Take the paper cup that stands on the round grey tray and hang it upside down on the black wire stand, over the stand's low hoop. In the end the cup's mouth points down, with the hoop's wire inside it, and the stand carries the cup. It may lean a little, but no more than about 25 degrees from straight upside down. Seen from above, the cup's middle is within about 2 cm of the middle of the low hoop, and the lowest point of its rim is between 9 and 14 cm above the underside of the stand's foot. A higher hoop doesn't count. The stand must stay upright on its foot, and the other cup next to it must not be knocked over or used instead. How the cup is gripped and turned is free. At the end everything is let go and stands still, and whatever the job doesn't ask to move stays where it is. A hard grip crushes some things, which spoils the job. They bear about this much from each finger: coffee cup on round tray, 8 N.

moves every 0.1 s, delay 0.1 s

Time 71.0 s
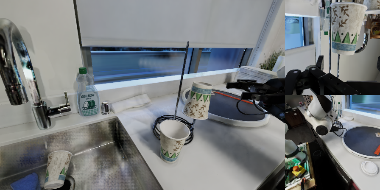C524 R573535351402512513487501401085e642444257

R498500499
R498501499
R498501500
R499501501
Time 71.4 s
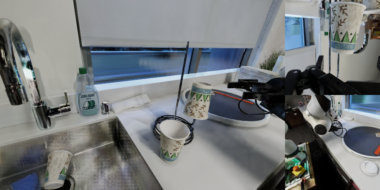C524 R573535350402513514486501401085e642444255

R499501502
R500501502
R500501502
R500501502
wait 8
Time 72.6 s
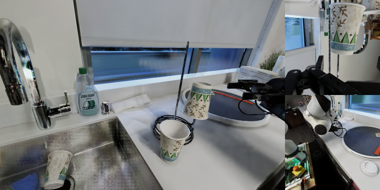C524 R573535350402513514486500401085e642444255

R499499502
R499499502
hold
hold
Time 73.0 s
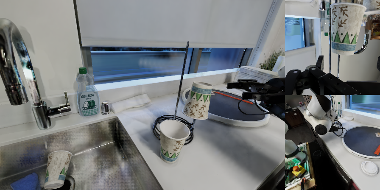C524 R573535351402513514486500401085e642444255

done
